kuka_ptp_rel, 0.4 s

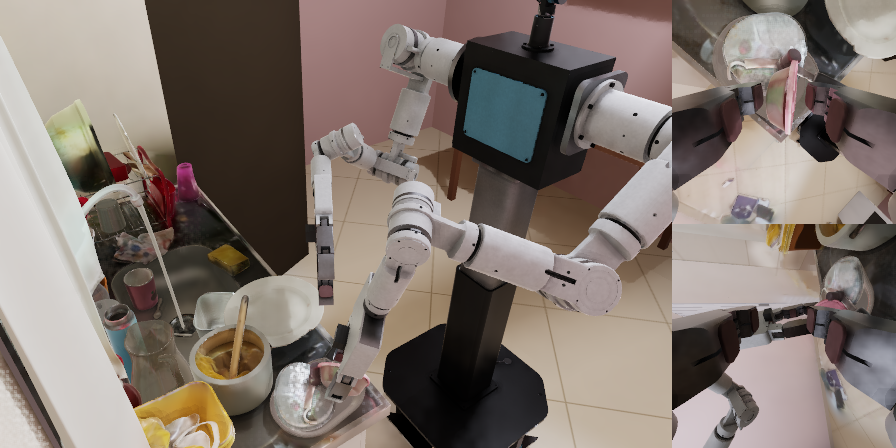R joints 114 -95 66 100 43 -57 -121, 602 31 227, 50 83 -25, -15 -20 -97, 86. L joints -144 -92 131 -66 -45 94 1, 645 139 80, 6 -32 -94, -72 -67 18, 76. Torso joints 349. Base. Camera 1033 711 945, -46 -68 -56, -83 56 0

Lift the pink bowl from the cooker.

R: GRIP(85.4)
L: PTP_REL {A1 1.36, A2 -0.68, A3 0.75, A4 0.76, A5 0.96, A6 -1.68, A7 0.03}
L: GRIP(34.4)
